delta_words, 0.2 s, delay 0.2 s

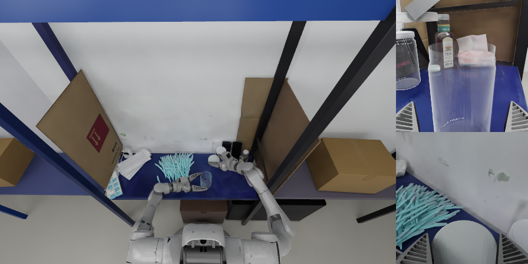R 107 1166 692, -55 60 59, 74 1 68, 86. L 27 1290 576, 92 25 29, 30 0 -95, 118. Camera 1358, -1 77 63, 100 1 0

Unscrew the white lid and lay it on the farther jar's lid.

R right 26 down 1 away 45 cw 7 close 10 L left 49 up 23 near 13 tipleft 1 open 1
